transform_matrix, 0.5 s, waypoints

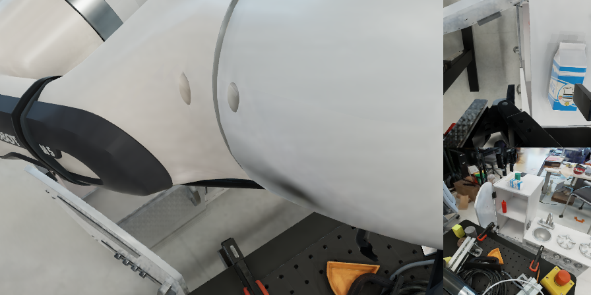R 585 209 99, 2 -3 -100, 100 5 2, 66. Camera 228 231 760, 29 -17 -94, -51 -86 0
matrix: -0.045 0.999 0.018 0.585 0.998 0.046 -0.033 0.209 -0.033 0.016 -0.999 0.099; gripper: 0.066

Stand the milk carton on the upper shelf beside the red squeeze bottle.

matrix: -0.022 1.000 0.009 0.632 0.933 0.024 -0.359 0.230 -0.359 0.000 -0.933 0.088; gripper: 0.067
